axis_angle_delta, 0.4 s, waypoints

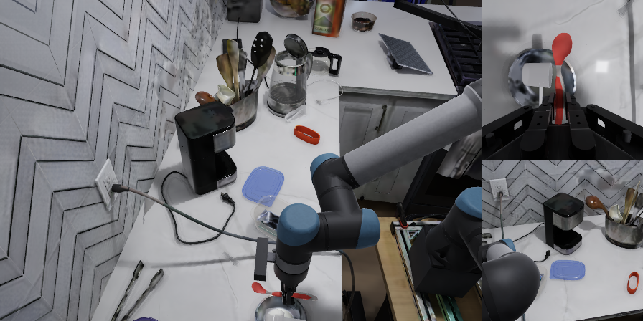R 469 259 105, 0 0 -100, 6 -100 0, 13. Camera 500 686 976, 12 -69 -71, -99 -17 -1

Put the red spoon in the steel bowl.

position: 0.0 0.2 -0.7; rotation: -0.16 0.99 0.01 0.2; gripper: 0.0
